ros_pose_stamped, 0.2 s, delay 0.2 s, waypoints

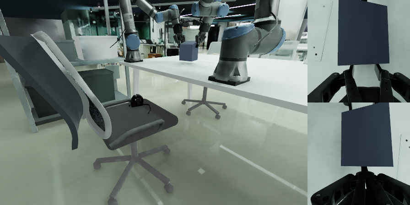R 303 -26 138, -6 33 -94, 98 18 0, 0. L 276 117 135, 6 -32 -94, -98 -18 0, 50. Camera -717 -849 192, 54 75 -39, 81 -59 -2
right_pose: {position: {x: 0.3032, y: -0.0258, z: 0.1380}, orientation: {x: -0.632, y: -0.756, z: -0.109, w: 0.132}}
right_gripper: {position: 0.0004}
left_pose: {position: {x: 0.2763, y: 0.1175, z: 0.1355}, orientation: {x: 0.757, y: -0.631, z: 0.128, w: 0.107}}
left_gripper: {position: 0.0501}

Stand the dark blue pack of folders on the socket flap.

right_pose: {position: {x: 0.3793, y: -0.0099, z: 0.1413}, orientation: {x: -0.654, y: -0.736, z: -0.115, w: 0.131}}
right_gripper: {position: 0.0002}
left_pose: {position: {x: 0.3636, y: 0.1285, z: 0.1386}, orientation: {x: 0.734, y: -0.657, z: 0.129, w: 0.112}}
left_gripper: {position: 0.0500}
